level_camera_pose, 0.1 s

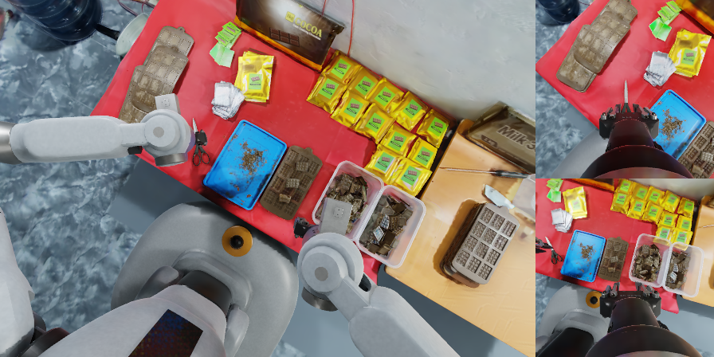R 107 742 -60, 4 99 13, 97 0 -26, 45. L -205 862 162, -2 99 14, 98 0 19, 35. Camera 895, 0 100 7, 100 0 0
R527686235504599513597500474045 L449716290498599514598500519035

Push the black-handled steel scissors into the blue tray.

R527686235504599513597500475046 L449716290497599513598500519034
